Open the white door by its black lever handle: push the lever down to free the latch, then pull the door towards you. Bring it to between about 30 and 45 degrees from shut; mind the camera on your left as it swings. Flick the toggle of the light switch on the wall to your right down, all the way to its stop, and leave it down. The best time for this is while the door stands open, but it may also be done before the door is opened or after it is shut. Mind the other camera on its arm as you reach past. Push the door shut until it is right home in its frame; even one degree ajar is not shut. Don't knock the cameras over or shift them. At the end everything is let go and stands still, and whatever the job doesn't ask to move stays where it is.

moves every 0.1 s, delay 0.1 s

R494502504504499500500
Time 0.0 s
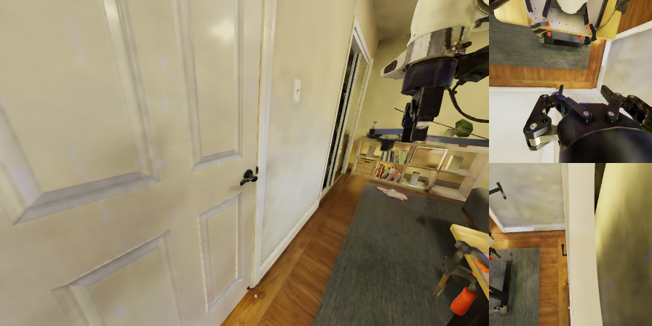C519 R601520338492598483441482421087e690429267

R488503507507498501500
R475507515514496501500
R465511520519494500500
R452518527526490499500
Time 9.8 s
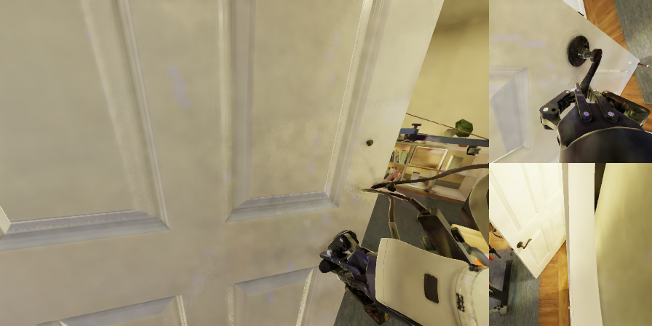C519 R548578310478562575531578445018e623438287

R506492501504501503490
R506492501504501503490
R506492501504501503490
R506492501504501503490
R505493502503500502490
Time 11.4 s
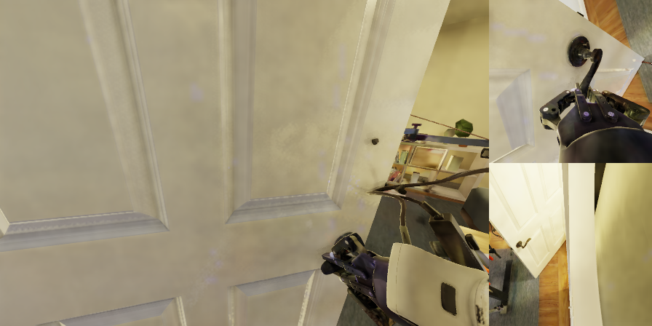C519 R548577309477560577528580446017e623438285

R505495505502499499534
R499498500499499500525
R496494491498499500516
R497491484498499500508
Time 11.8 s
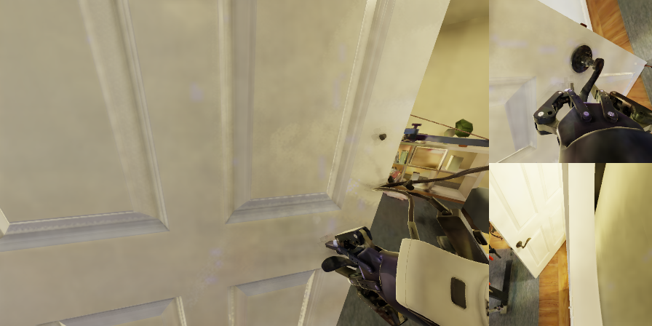C519 R552575311477557579528581449048e626436285

R506480475496500500500
R516469467495501501500
R531451468493503502500
R542436471492504503500
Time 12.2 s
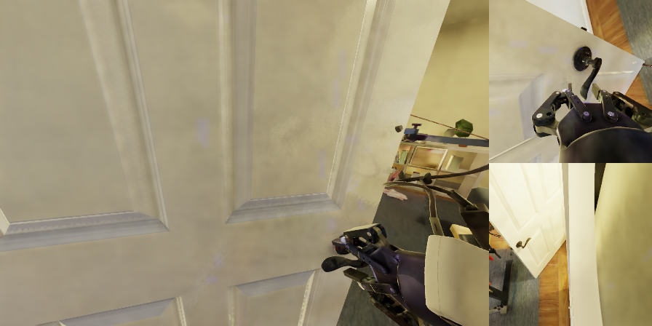C519 R554569306477558578528581448052e633433282

R553425483492504504500
R560418492492505505500
R564417505492505506500
R565417513492505506500
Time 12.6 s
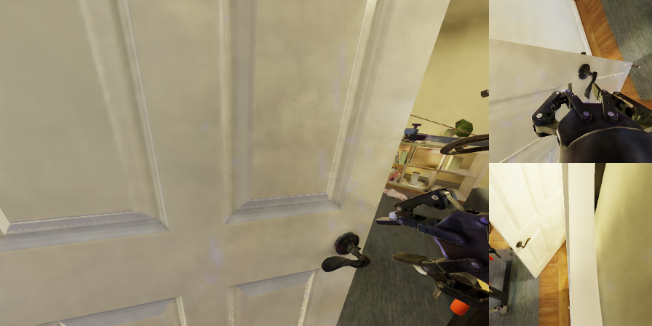C519 R568550301482563576523577441052e662426274

R561418524493505507500
R559419531495505507500
R555423541498505506500
R553429547499505504500
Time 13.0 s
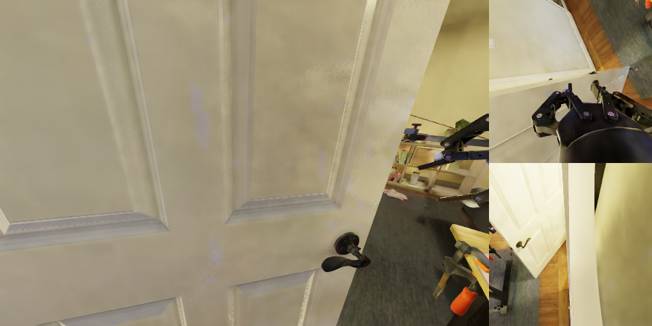C519 R586527311486565574516576437052e702433271

R546435555501505503500
R541438561503505503500
R533438571507505502500e532535482
R528438579510505501500e515521478
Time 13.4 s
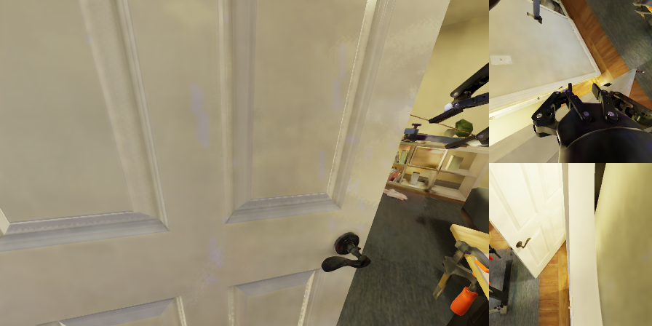C519 R600508327488564576509577437052e726449271

R522440584512504501500
R515441586512504500500
R506443591512503500500
R501446595512503500500
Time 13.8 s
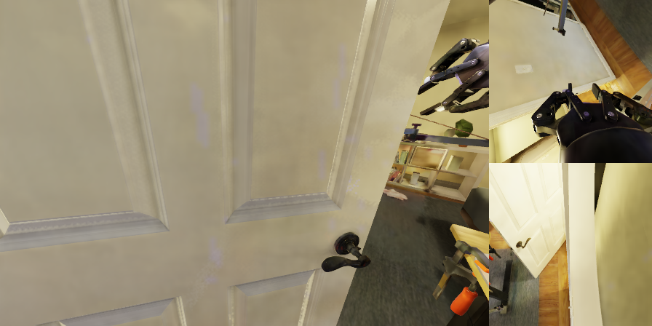C519 R608493351489555583505584445052e729455266

R493451600511503499500
R488456604510503498500
R481462608509504498500
R476466612508504498500
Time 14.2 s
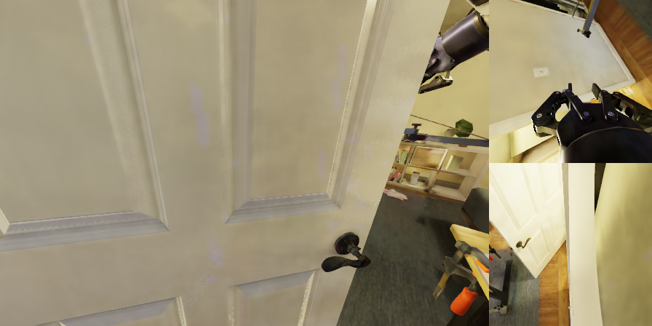C519 R609480375489545589503589455052e721447264

R470471614508504499500
R467474616508503499500
R464477618507503499500
R462478619507502499500
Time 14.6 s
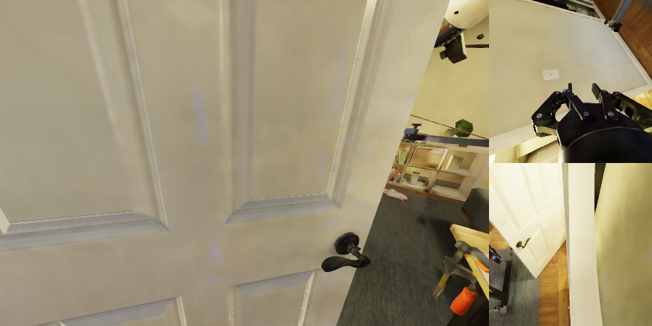C519 R605473403490539591501592461052e704434274

R459480619508502498500
R455481619508501498500
R452483618508500498500
R449484618508500498500
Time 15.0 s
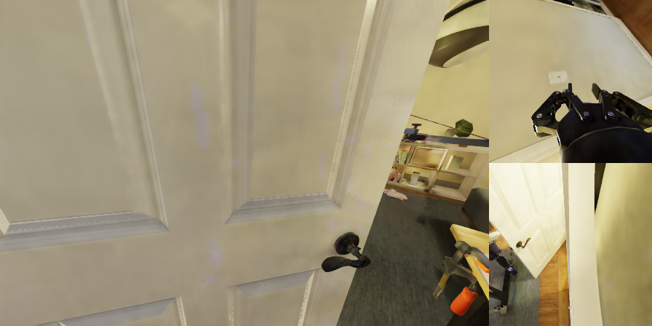C519 R599468431491536593501593464052e681426289

R448487615507500498500
R447490612507500498500
R450494600507498497500
R455498589506498496500
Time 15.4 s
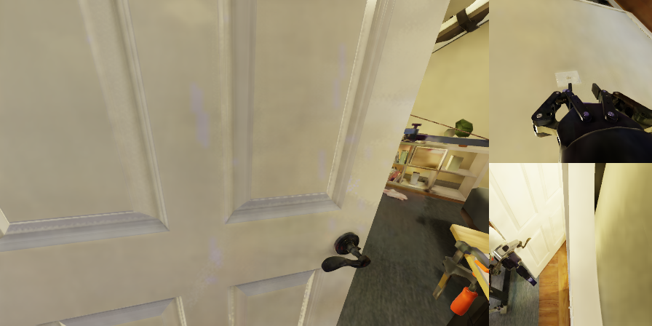C519 R590464458492533594498594467052e655429303

R461501573505497497500
R466502560505497497500
R473503543504497498500
R479504530503498498500
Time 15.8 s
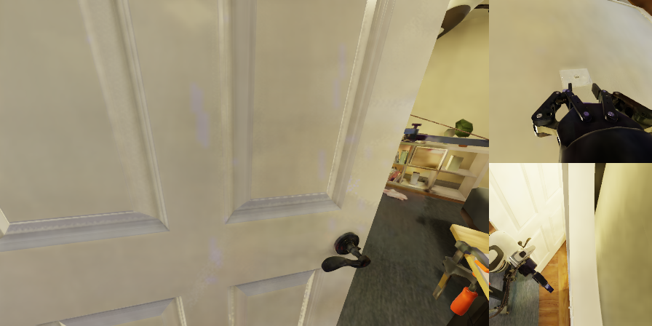C519 R583462475492530595500595470052e641437316

R483505521502498499500
R485506515
R487507513
R487509513
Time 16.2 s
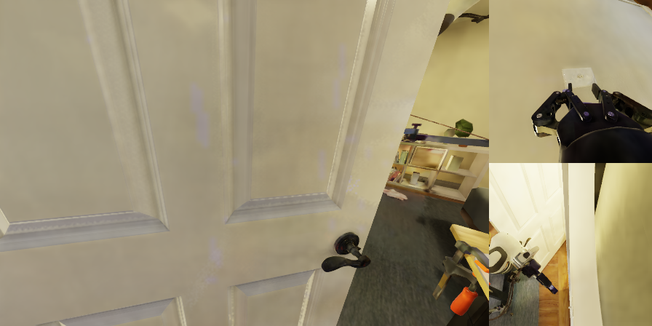C519 R581461479492528596501596472052e638440319

R488509512
R491507509
R494504506
R497500502
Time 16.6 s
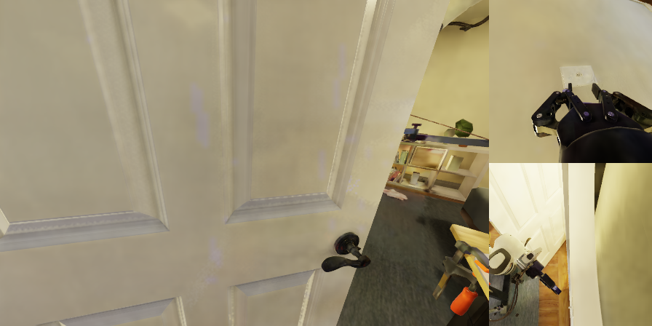C519 R578464481491528596501596472052e637442322

R499497499
R501497498
R502498497
R502500497
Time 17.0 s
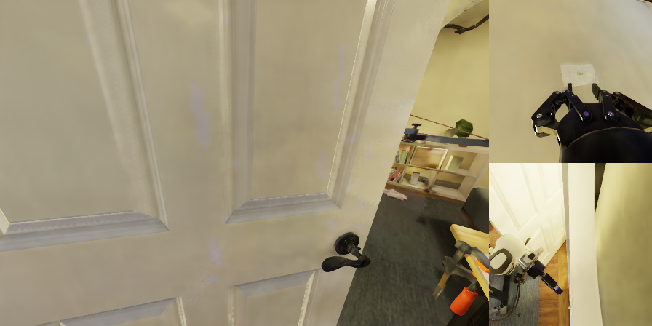C519 R577463482491527596502596473052e636444323

R502501497
R502501497
R502501497
R502501497
R502501497
R505504503
R508508509
R511514519
R512518528
R509520533
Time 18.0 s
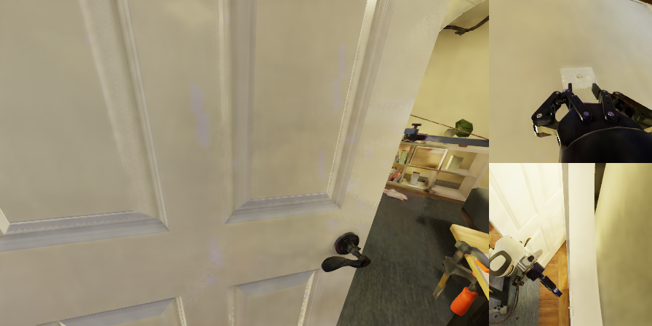C519 R580465484492528596501596472052e637444324

R505519536
R500515535
R496512533
R493508530
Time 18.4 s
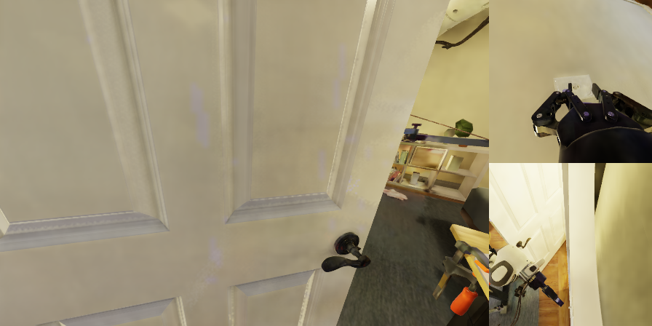C519 R585471491492530595501595470052e637448330

R491506527503499499500
R491503521
R492502516
R493501511
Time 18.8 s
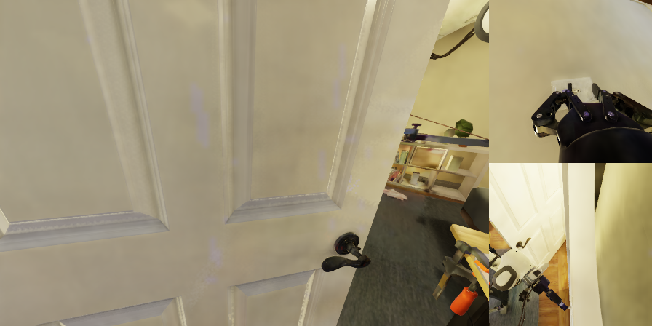C519 R584472496492529595501596471052e636453335

R494500509
R495500508
R495501507
R497501505
